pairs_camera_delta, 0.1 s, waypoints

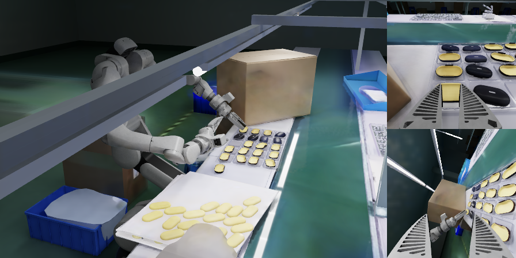R 136 1 1780, 51 -31 80, 26 95 20, 99. L 289 -16 2271, 73 68 -4, -34 31 -89, 40. Camera 803, 0 -94 -34

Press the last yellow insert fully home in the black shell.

R: position x=-1 y=-1 z=+0 rotation rx=+0.0 ry=-0.2 rz=+0.0 grip=+1 | L: position x=+2 y=+2 z=+0 rotation rx=-0.1 ry=+0.0 rz=-1.0 grip=+2
